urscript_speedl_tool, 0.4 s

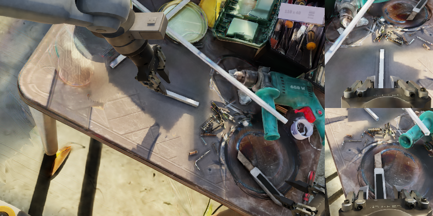R 518 797 134, -40 79 46, 75 -1 66, 47. L 238 810 369, 62 77 -15, -24 0 -97, 31. Camera 853, 25 90 35, 96 -27 0

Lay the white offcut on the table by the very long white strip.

speedl(in_tool([-0.013, 0.003, 0.017, 0.06, -0.04, -0.03]), a=5) # right
rq_move(140) # right
speedl(in_tool([0.002, 0.002, 0.029, -0.06, -0.04, 0.04]), a=5) # left
rq_move(182) # left
